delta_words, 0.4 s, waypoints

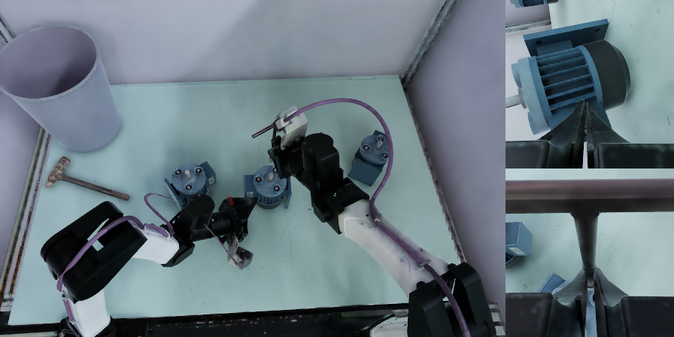R 60 725 438, -52 35 78, 83 1 55, 7. L 17 863 362, 87 35 33, -33 94 -12, 2. Camera 926, 2 88 47, 100 -2 0

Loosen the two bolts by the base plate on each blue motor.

R right 13 down 11 near 4 tipaway 3 cw 7 tipleft 2 close 7 L close 1
